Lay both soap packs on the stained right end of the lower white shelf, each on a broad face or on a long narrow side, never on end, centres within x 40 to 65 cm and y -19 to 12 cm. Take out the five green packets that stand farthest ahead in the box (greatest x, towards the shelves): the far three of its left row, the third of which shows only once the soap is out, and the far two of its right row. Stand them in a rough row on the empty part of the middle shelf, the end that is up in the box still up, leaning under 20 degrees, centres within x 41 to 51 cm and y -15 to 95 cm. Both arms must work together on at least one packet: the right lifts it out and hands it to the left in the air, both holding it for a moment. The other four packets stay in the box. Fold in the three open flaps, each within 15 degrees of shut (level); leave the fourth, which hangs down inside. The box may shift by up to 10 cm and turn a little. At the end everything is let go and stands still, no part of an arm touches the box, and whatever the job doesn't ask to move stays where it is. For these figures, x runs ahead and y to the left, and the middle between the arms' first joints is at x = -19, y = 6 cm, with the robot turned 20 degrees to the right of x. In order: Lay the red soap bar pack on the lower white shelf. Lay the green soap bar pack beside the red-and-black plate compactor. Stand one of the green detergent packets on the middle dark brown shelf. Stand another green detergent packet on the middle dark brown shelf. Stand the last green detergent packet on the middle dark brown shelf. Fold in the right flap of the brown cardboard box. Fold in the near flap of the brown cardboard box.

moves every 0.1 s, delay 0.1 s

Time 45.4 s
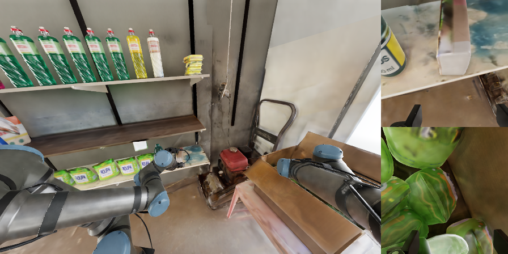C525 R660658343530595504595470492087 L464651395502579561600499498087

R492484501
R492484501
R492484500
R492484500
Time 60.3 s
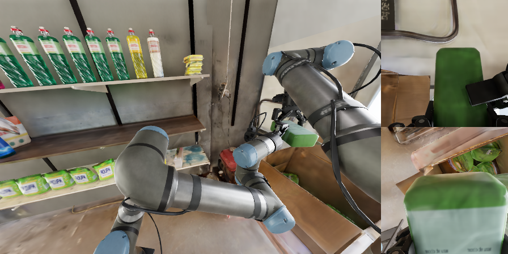C525 R615571366497597475599500488087 L612571365585500553500400500056

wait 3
R500499502
R501498505
R501496510
R502496512
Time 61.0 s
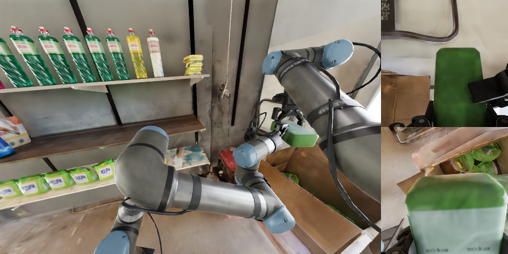C525 R615570368497597475599500488087 L612571365585500552500400500056

R502495513
R502496512
R502495512
R502496512
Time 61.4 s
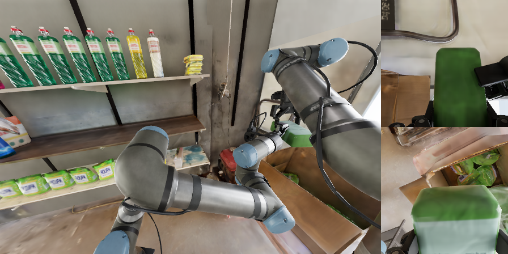C525 R616568372497597475599500488087 L612571365585500552500400500056

R502495512
R502495512
R502490509
R501487506
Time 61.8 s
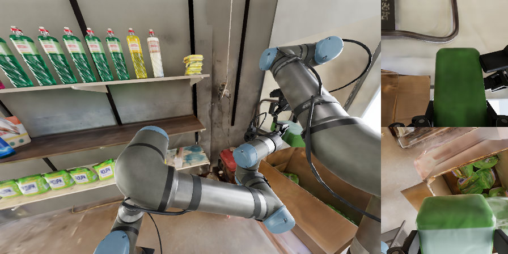C525 R616566376497597475599500488087 L612571365585500552500400500056

R501485504
R501485504
R501485504
R501485504
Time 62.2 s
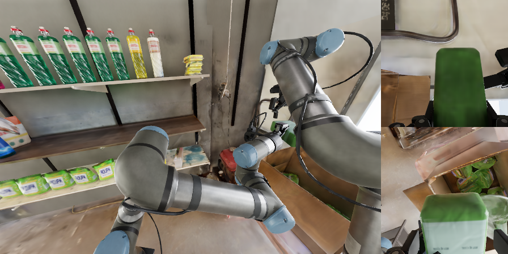C525 R616560377497597475599500488087 L612571365585500552500400500056

R501490503
R501496502
hold
hold
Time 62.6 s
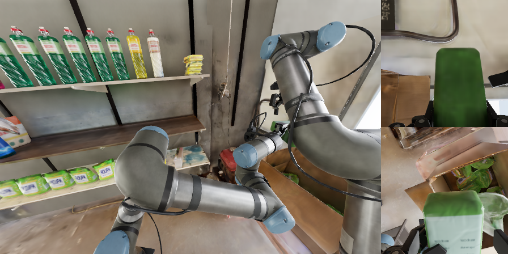C525 R616557378497597475599500488087 L612571365585500552500400500056

hold
L497503504500499502490
L490513514502498508490
L477528529504495516490
L461543545506493525490
L445556555507491531490
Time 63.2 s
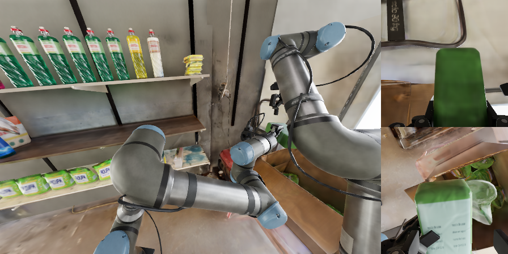C525 R617557378497597475599500488087 L606580373582512557517401496056

L428567560507491537490
L411576561507491542490
L395580557505492545490
L381582551503494547490
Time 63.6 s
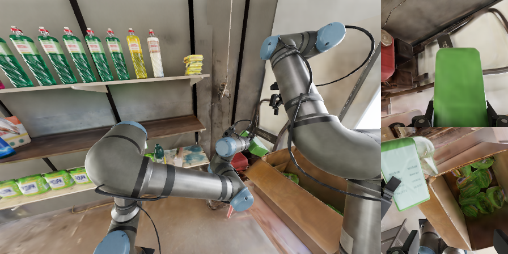C525 R617557378497597475599500488087 L576606395561543567563423493056

L372581540500496546490
L368577529498497545490
L372569517496498541490
L381559508494499536490
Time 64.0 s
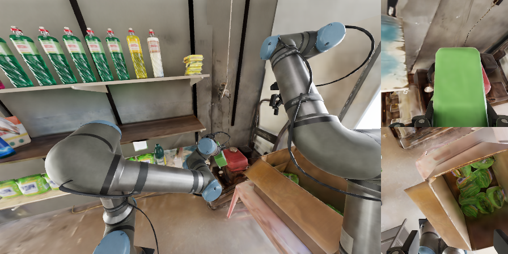C525 R617557378497597475599500488087 L530634406525569568595468497056

L397548501493500530490
L421535497494500523490
L450521497496500514490
L477509499498500506490
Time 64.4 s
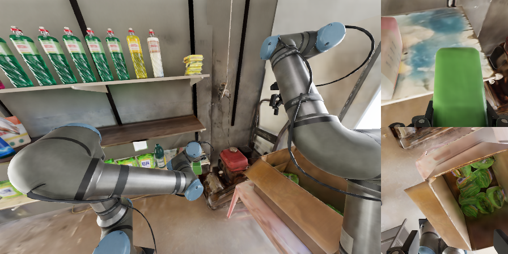C525 R617557378497597475599500488087 L499648406502578562600499498056

L493503500
hold
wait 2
L502503511
L507509538
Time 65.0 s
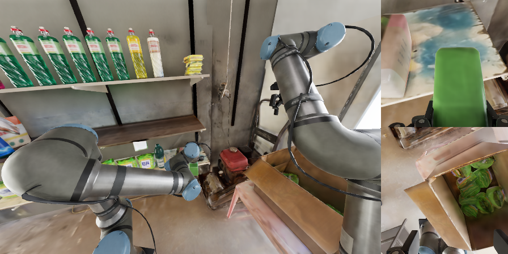C525 R617557378497597475599500488087 L498649406502579562600500498056

L510518575
L505529600
L496535601
L492530574
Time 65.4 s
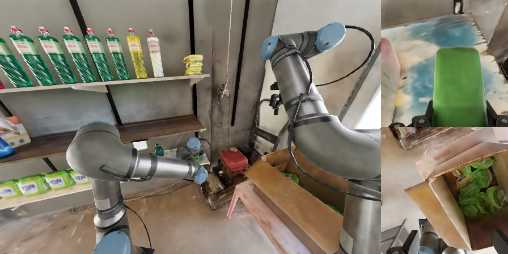C525 R617557378497597475599500488087 L500657437502578562600500498056

L494516536
L498505510
hold
hold
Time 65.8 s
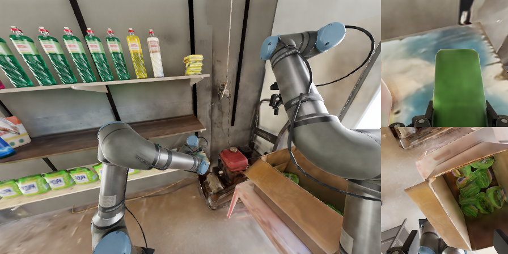C525 R617557378497597475599500488087 L499661446502578562600500498056

hold
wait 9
L500501499500500500531
L500501499500500500531
L500501499500500500531
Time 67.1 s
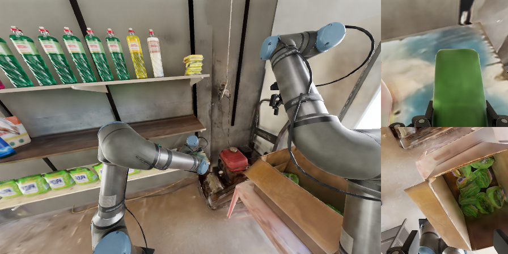C525 R617557378497597475599500488087 L498661446502578562600500498062

L500500500500500500524
L500500500500500500512
hold
hold
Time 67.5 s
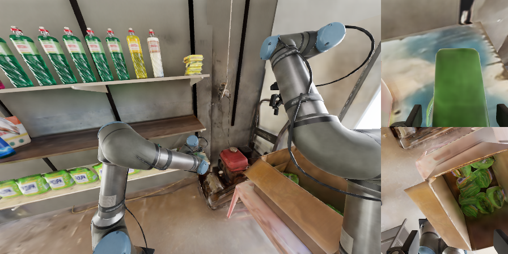C525 R617557378497597475599500488087 L498661446502578562600500498087

L502496490
L507487464
L509476430
L506470408
L497473405
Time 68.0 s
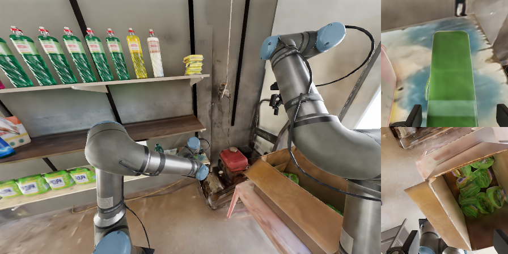C525 R617557378497597475599500488087 L500655426501579562600500498087

L491481419
L490490445
L495495475
L499498494
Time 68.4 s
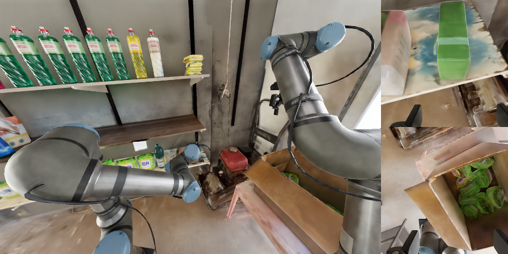C525 R617557378497597475599500488087 L497650403502578562600500498087

L500499500
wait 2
R500500500500501499500
R501501500501503499500
R502502500501505498500
R503503500501508498500
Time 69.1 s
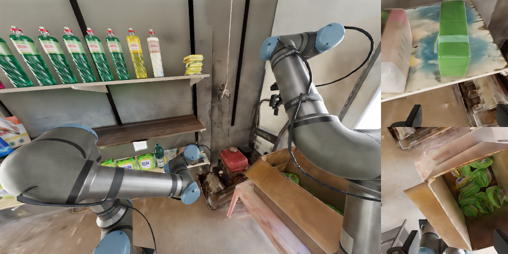C525 R617558378497597476599499485087 L498650403502578562600500498087

R504504500501511497500
R505505501501514496500
R506506500502517496500
R507508500502519495500
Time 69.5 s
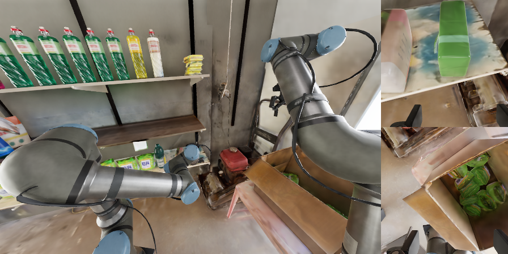C525 R619560379498597477595495469087 L498650403502578562600500498087

R508510499502522495500
R508511500502523494500
R509512499502526494500
R509513498502527494500
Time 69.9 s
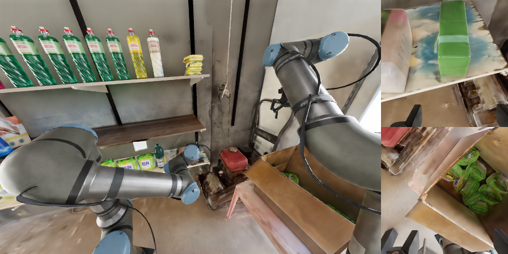C525 R622564379498598480582490444087 L498650403502578562600500498087

R510515497502529494500
R510516497503529494500
R510518496503530494500
R511519494503531495500
